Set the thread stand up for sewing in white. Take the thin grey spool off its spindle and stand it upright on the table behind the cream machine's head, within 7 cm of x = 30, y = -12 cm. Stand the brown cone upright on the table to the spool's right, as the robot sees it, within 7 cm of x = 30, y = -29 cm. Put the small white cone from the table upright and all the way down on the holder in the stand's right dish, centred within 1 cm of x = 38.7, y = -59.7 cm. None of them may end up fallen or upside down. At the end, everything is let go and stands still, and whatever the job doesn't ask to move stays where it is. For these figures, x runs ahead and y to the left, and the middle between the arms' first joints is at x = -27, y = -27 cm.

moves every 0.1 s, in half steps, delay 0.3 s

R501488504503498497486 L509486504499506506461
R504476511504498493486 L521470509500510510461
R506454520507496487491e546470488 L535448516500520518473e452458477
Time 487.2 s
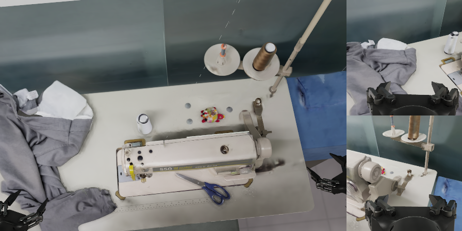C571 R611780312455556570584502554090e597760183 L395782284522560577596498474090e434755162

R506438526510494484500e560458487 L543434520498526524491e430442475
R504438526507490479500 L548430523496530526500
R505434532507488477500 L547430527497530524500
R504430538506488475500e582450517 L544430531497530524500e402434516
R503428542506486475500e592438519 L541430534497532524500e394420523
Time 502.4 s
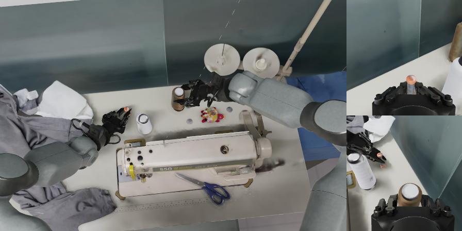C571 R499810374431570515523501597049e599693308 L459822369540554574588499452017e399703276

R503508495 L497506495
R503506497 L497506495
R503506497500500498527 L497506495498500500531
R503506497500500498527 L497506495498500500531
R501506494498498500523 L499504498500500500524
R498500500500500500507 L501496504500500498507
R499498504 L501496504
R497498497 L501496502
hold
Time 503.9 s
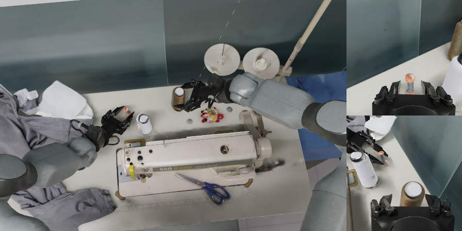C571 R501809373431571515523502597075e601691307 L458821367541555573588499452046e397701274

R524442448503488507500 L484424455
R496462439502482511500 L488440464
R479476440501478513500 L494452474
R460496452501474513500 L497474485
R446508461501472513500e477536519 L501492496
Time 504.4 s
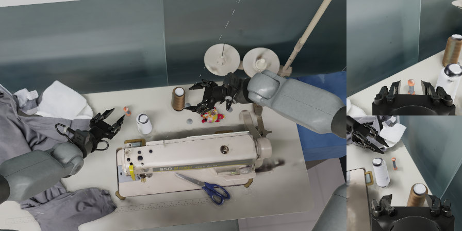C571 R508793363427568510515501599075e612683301 L452804358540555573588499453046e388689264

R435522472499474512500e458548529
R432524482499478512500
R457520490499486506500
R463520493499490504500
R462520497501490504500
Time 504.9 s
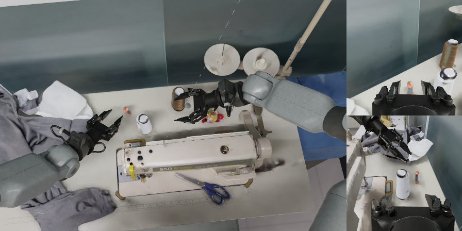C571 R496792353420559493491501600075e609688303 L451799356541555573588498453046e385685259

R463522493499490504500
R470516495499492504500
R476514498
R480514497
R482510496
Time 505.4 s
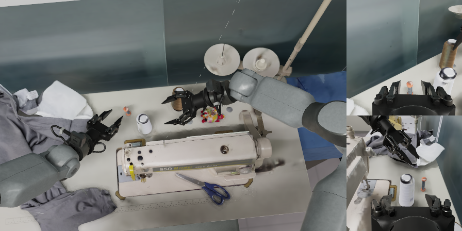C571 R487797351419556484481500598075e600694308 L451799356541555573588499452046e385685259

R484508496
R486506499
R488506499500498502500
R490506500
R490508500
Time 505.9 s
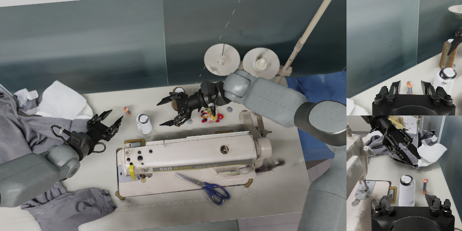C571 R483799350418555483480500598075e597697309 L451799356541555573588499452046e385685259

R490506498
R494502499
hold
hold
hold
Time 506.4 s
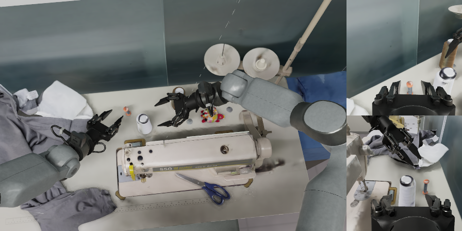C571 R482801350418555482479500598075e594698310 L451800356541555573588499452046e385685259

R482512498
R466522494
R458528488
R461526491
R467522492
R475518494
R481514495
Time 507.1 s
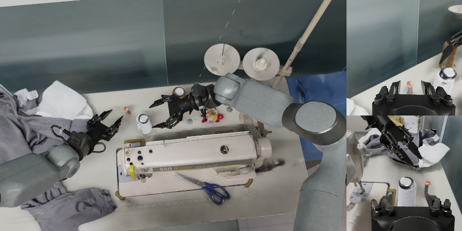C571 R476805350418555483479500598075e590701311 L451799356541555573588499452046e385685259

R484512496
R486510497
R488508497
R490508498
R490508498
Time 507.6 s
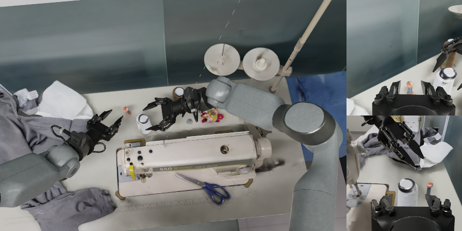C571 R470808349418555483479500598075e586705311 L451799356541555573588499452046e385685259

R490508498
R490506498
R494504499
hold
hold
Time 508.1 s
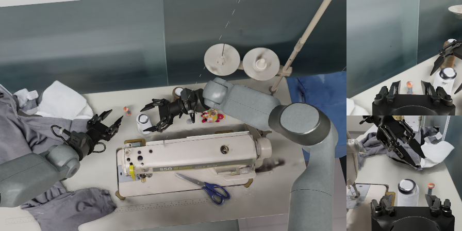C571 R468810348418555483479500598075e584706312 L451799356541555573588499452046e385685259

hold
R500500500498500500460
R500500500500500500460
R500500500500500500460
R500500498500500500460
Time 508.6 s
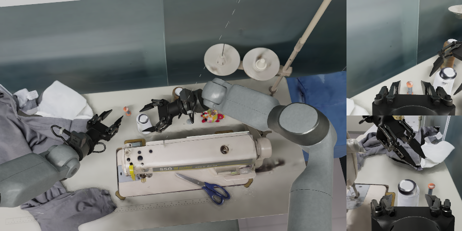C571 R468810348418555482479500598069e583706312 L451799356541555573588499452046e385685259

R500500500500500500460
R500500500500500500460
R510482502
R519466505
R527450515
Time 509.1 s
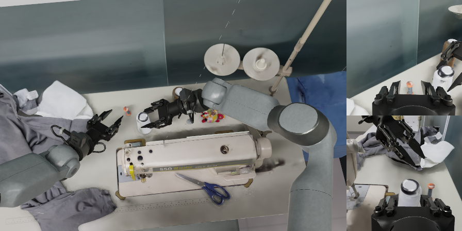C571 R467810348418555483480500598046e584706312 L451799356541555573588499452046e385685259

R531444517
R519464515
R508484510
R501496502
R501496502
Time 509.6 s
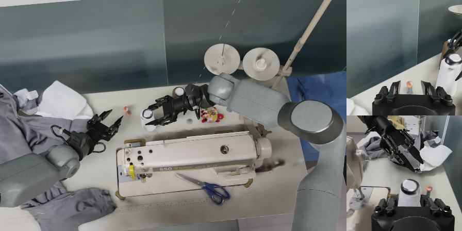C571 R472802349418555482479501598046e589701311 L451799356541555573588499452046e385685259

R501496504
R501496504
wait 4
R511488505500506500490
R523474507500514502490
R540450513499524504490
R556434517499532504490
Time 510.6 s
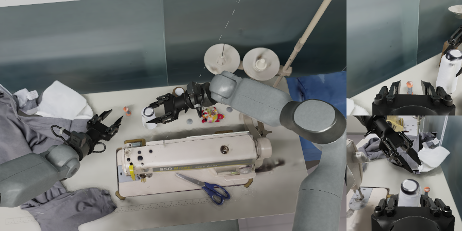C571 R473800350418555483480500598046e591699310 L451799356541555573588499452046e385685259

R563420521501536506490
R564416523501536506490
R565418521499536504490
R562416523501536502490
R561416522501536502490
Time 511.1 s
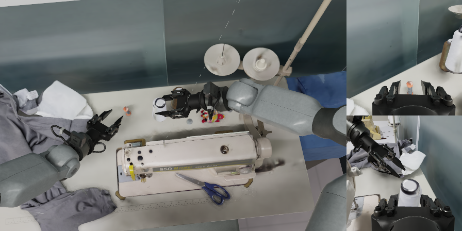C571 R484786355415552505506501600046e609689303 L451799356541555573588499452046e385685259

R560418524501536502490e571484434
R560420526501536502490e564492437
R558420526503536503490
R556428525504534501490
R552432524502534500490
